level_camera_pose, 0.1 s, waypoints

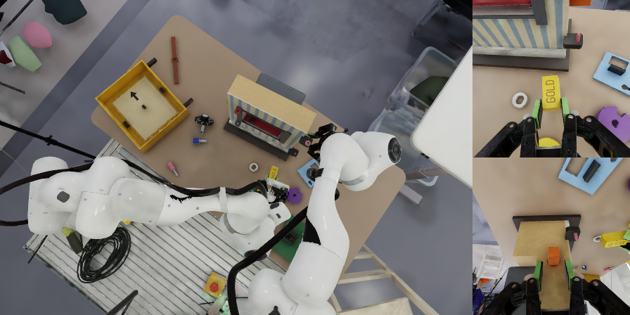R 257 1107 212, -46 85 24, -46 0 -89, 32. L 129 1192 79, 22 67 71, 95 0 -30, 28. Camera 1267, 0 99 14, 100 0 0
R564777303454585524454500411032 L532798270522567571595500470028

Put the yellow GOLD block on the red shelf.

L522786281529560575593499464000
